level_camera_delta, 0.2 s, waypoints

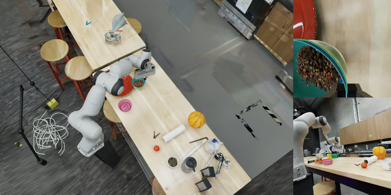R -18 1592 993, -7 92 -39, 86 25 45, 2. Camera 1684, 0 89 45, 100 0 0

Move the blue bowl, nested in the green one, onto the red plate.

R466497503501502500498
